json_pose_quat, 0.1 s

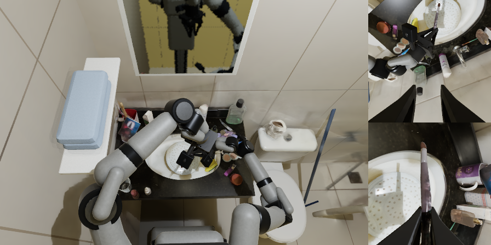R 420 -42 152, -5 79 -61, 45 57 69, 9. L 343 -45 451, 25 -6 -97, 52 85 8, 28. Camera -4 27 1196, 49 -3 -87, -3 -100 1
{"right": {"position": [0.420, -0.042, 0.152], "rotation": [0.125, -0.196, -0.876, -0.422], "gripper": 0.009}, "left": {"position": [0.343, -0.045, 0.451], "rotation": [0.128, 0.274, 0.953, 0.005], "gripper": 0.028}}

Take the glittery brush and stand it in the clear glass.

{"right": {"position": [0.431, -0.028, 0.161], "rotation": [0.094, -0.194, -0.888, -0.406], "gripper": 0.000}, "left": {"position": [0.352, -0.033, 0.476], "rotation": [0.153, 0.255, 0.955, -0.008], "gripper": 0.030}}
